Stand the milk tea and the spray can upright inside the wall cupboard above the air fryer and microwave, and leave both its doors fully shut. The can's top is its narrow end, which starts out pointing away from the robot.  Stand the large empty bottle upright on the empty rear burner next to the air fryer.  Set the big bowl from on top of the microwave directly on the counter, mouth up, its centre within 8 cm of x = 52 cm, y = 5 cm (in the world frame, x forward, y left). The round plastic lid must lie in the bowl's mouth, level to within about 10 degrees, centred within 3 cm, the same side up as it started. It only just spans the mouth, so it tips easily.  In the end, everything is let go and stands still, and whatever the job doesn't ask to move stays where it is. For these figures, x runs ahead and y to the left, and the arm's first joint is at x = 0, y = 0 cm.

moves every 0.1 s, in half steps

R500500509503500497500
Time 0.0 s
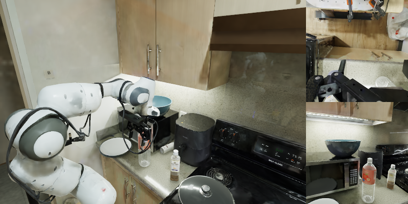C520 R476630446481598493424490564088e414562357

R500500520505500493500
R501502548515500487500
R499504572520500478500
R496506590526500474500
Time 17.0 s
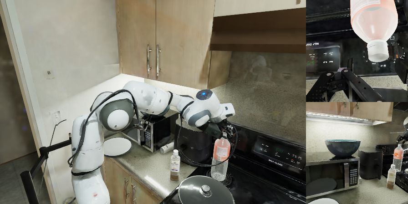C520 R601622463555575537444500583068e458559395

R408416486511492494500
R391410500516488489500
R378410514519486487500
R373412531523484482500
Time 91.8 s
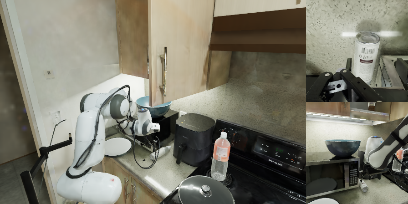C520 R497692523518597518429500570071e446566422

hold
hold
hold
hold
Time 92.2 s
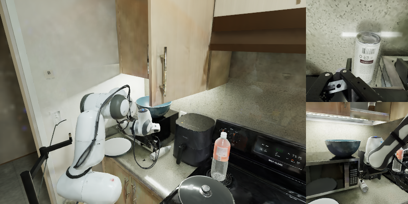C520 R497692523518597518428500569071e446566422

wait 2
R502506501
R504512502
R508532506500502500500
R513548510500504500500
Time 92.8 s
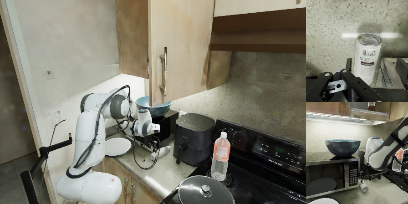C520 R497694523517597517428501570071e447567423

R518568514503508499500
R524582519503508499500
R525586522503510497500
R524582524503510497500
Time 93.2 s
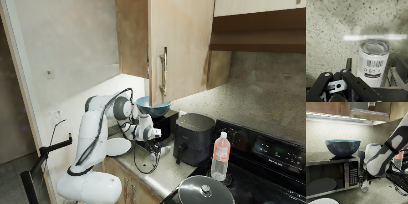C520 R500705523518597516430501571071e448572430

R520568524505508498500
R516554522504506500500
R512536518504506500500
R508522517504504500500
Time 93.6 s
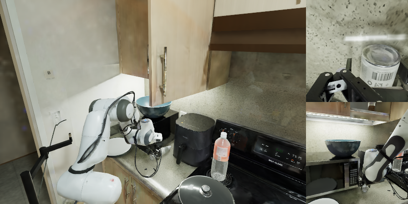C520 R502713525519597515431502573071e450577436

R503510514506504501500
R499502513506504501500
R498500510506504501500
R496500509506502501500
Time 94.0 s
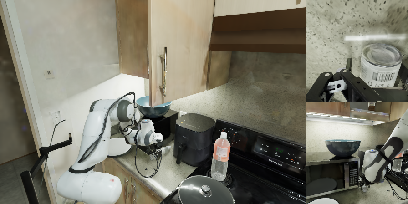C520 R503714526519597516432502573071e450578437

R497500507506502501500
R496502505
R497502501502502501460
R496502498500502500460
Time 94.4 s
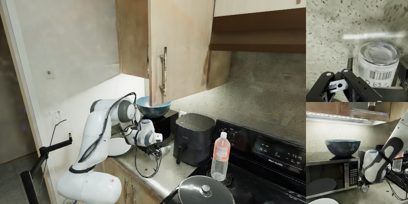C520 R503714527519597517432500573063e450578437

R497500497500502500460
R499500497500500500460
R499500497500500500460
R499500497500500500460
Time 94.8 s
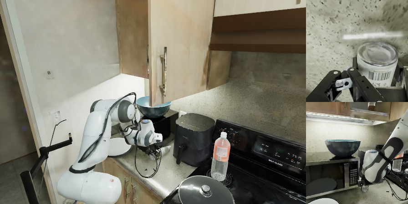C520 R503714527519597517433500574054e450578437

R499500497500500500460
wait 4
R498494495
R498490495
R491478490
R485468485
R468468468
R450470454
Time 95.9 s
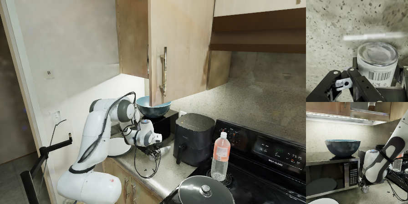C520 R500713525518597517433499574054e450577436

R448480453
R454488456
R474492469
R491492481
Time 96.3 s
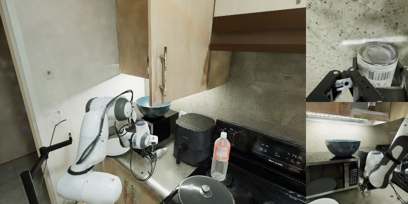C520 R494714520518597518433499574054e447574433

R501490487
R504490491
R503490493
R503490493
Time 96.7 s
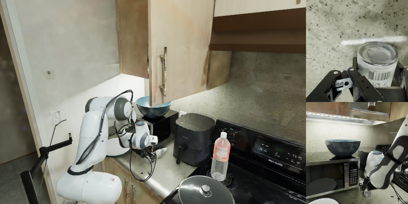C520 R493714519518597518433499574054e447574433

R503490493497500497520
R503492493499500497520
R502490496498500499520
R500492500500498500513
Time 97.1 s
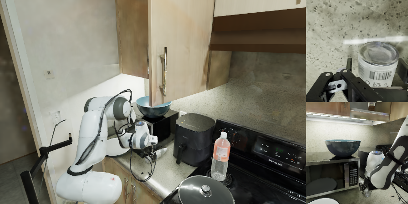C520 R494713519519597518433500574072e446573432

R502494501
hold
hold
hold
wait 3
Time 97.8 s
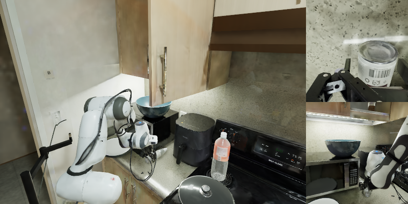C520 R494713518519597518432500574074e446573432

hold
R506502507
R510502511
R522504525
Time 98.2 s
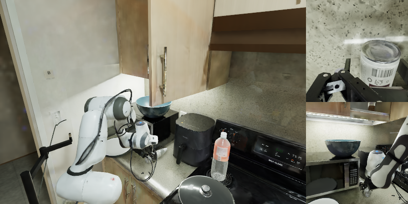C520 R495713518519597517432500573074e447573432

R533506539
R538510547
R540516553
R529520548
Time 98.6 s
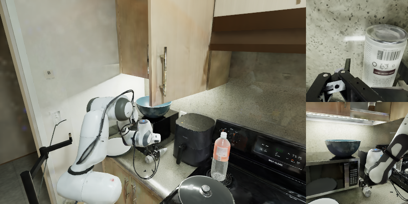C520 R500711521520597517432501573074e449574433

R519522541
R508522532
R500520526
R497518521
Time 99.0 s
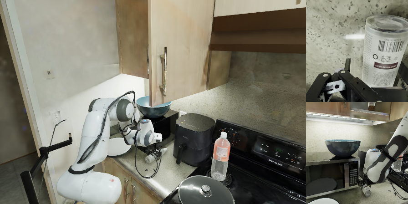C520 R502712524520597517432501573074e450576435

R496516518
R499514517501502503460
R501510512500502500460
R502506505500502500460
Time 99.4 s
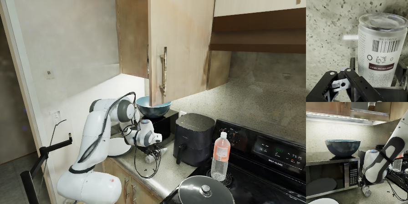C520 R502714526519597517432500573058e450577436

R501502503500502500460
R501500498500502500460
R499500497500500500460
R499500497500500500460
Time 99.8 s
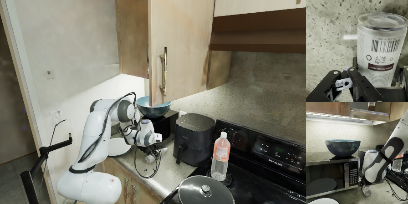C520 R502714526519597517432500574054e450577436

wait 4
R499490493
R496482489
R491458481
R488432473
R486422468
R484418467
R487436470
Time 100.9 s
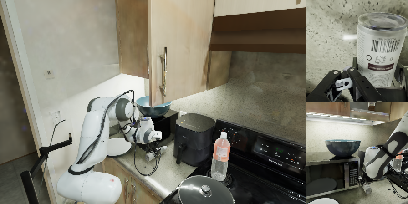C520 R501707525518597517433499574054e449574433

R489456475
R492472479
R495480482
R497482486
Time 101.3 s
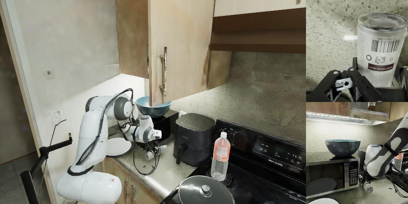C520 R500705523518597517433499574054e448572430

R499482488
R499484493
R497488497
R498494499
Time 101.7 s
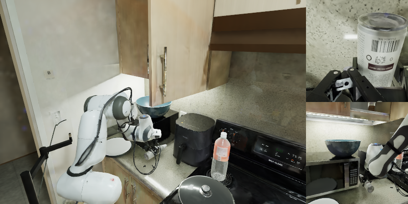C520 R500702521519597518432500573054e447570428

hold
R501504503
R501504503
R503504503
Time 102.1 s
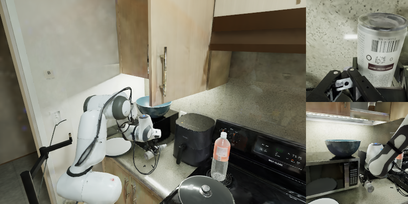C520 R500702521519597518432500574054e447570427

R503504503
R503504503
R503504503
R503504503
R503504503
R503494497
R504484491503500499490
R508456477509500495490
R509426465514500493490
R506388452522502490490
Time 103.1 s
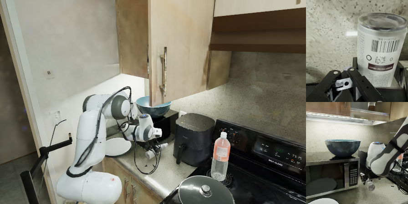C520 R503698520522596520433500574054e447568424

R502362442527502488490
R496346439530500487490
R489340441531500485490
R487338451531500483490
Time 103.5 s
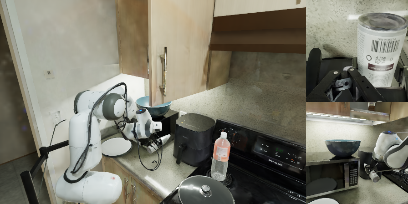C520 R506678514531590530433498575054e445560407

R486338461531500483490
R487336475532502481490
R492336483532502477490
R497336492529502473490
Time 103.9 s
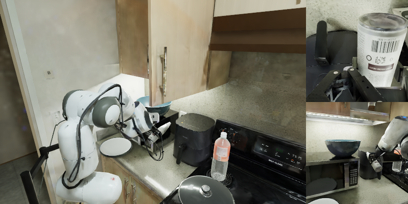C520 R507654512542580543434494575054e443556388

R498334499528504471490
R500334504527504468490
R502332510527504468490
R507330514528506466490
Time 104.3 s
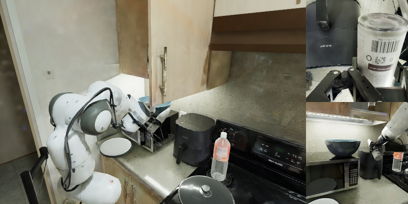C520 R507631513554566552434494575054e439555377

R509328519526506466490
R508330521527506464490
R507330525527504464490
R507332529527504464490
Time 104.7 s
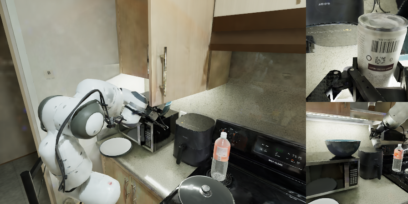C520 R509607515566548559436495576054e434556372

R507334529524504465490
R507336534524504465490
R507336538524504465490
R509340545525504463490
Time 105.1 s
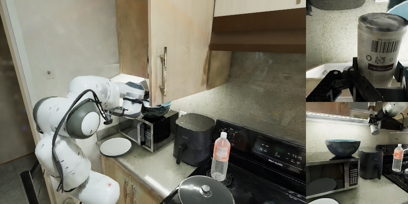C520 R512583519574527561437496578054e431556371

R511342551525504463490
R514350558523502462490
R518356569522502464490
R525362578522502464490
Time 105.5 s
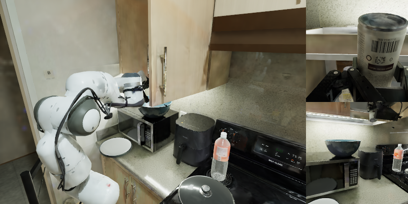C520 R514559523579503561439498579054e431555375

R528364585522502466490
R532372591522500466490
R533378593521500468490
R529406583518498475490
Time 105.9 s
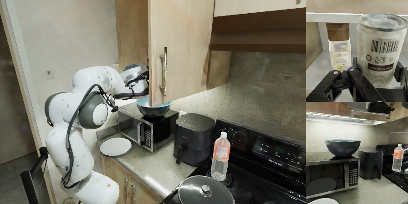C520 R519538531579481558441499580054e435555383

R522434573513498481490
R513466556505498489490
R506488542501498494490
R499500532
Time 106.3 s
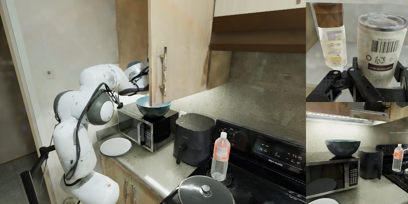C520 R522531536578474557441499581054e438555390

R495506526
R495508522
R495510522
R496510520
